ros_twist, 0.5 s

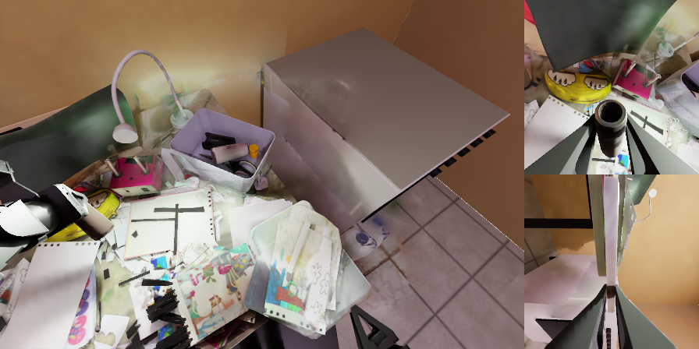R 189 -181 18, 87 49 -4, 4 2 100, 12. L 383 395 172, 59 24 -77, 52 -84 14, 37. Base. Camera 218 24 565, 50 -1 -86, -1 -100 1

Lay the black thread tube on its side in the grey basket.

right_twist: {linear: {x: 0.000, y: 0.000, z: 0.000}, angular: {x: 0.00, y: 0.00, z: 0.00}}
right_gripper: {position: 0.000}
left_twist: {linear: {x: 0.058, y: -0.142, z: 0.009}, angular: {x: -0.20, y: 0.15, z: -0.34}}
left_gripper: {position: 0.031}
cmd_vel: {linear: {x: 0.000, y: 0.000}, angular: {z: 0.000}}
